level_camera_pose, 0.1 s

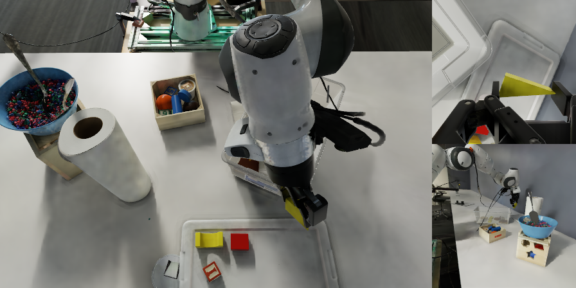R 146 515 140, 28 91 -31, 40 -41 -82, 63. Camera 670, -1 88 48, 100 1 0
R537629285528591469540459418063

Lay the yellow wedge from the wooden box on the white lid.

R543636276529590468540458418024
